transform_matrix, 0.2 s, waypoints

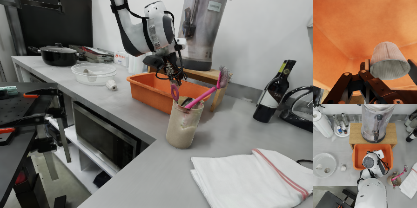R 716 54 114, 51 3 -86, -9 100 -2, 61. Camera 318 -512 299, 43 80 -42, 90 -41 14
matrix: -0.856 -0.087 0.509 0.716 -0.082 0.996 0.031 0.054 -0.510 -0.015 -0.860 0.114; gripper: 0.061

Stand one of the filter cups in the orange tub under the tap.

matrix: -0.854 -0.081 0.514 0.758 -0.069 0.997 0.042 0.056 -0.516 0.001 -0.857 0.082; gripper: 0.021
